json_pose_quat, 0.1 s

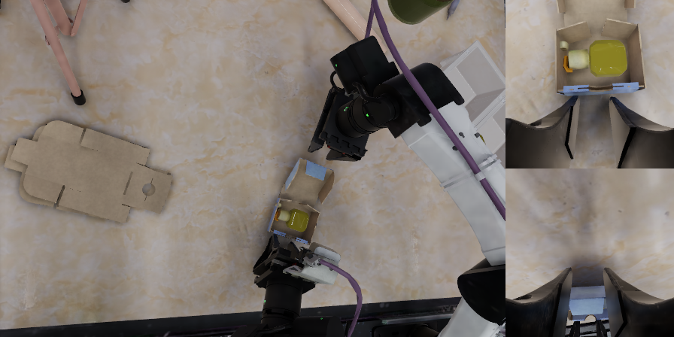R 376 -95 41, -2 -3 -100, -38 -92 3, 35. L 204 -20 24, 80 -32 -51, -37 -93 -1, 34. Camera 302 199 703, 5 -24 -97, -1 -97 24
{"right": {"position": [0.376, -0.095, 0.041], "rotation": [0.015, 0.981, -0.195, -0.009], "gripper": 0.035}, "left": {"position": [0.204, -0.020, 0.024], "rotation": [0.089, 0.852, -0.169, 0.488], "gripper": 0.034}}

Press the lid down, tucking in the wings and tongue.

{"right": {"position": [0.375, -0.091, 0.030], "rotation": [0.003, 0.981, -0.195, -0.008], "gripper": 0.034}, "left": {"rotation": [0.088, 0.852, -0.169, 0.488], "gripper": 0.033}}
